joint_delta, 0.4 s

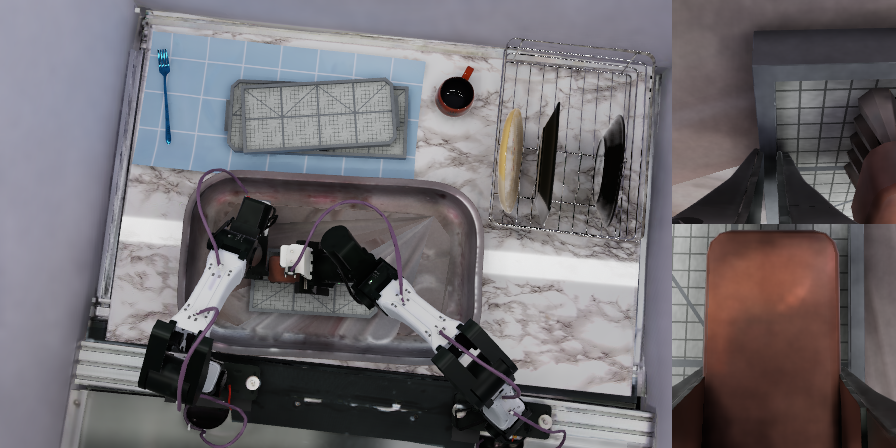R joints 53 118 74 2 -33 -28, 243 149 49, -7 83 -55, 100 8 0, 52. L joints -14 92 53 -47 1 -16, 231 244 27, 6 -1 -100, 6 -100 2, 7. Camera 148 55 1505, 14 2 -99, 13 -99 0

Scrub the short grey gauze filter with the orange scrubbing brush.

R424411390444458430459 L505513492527497497493
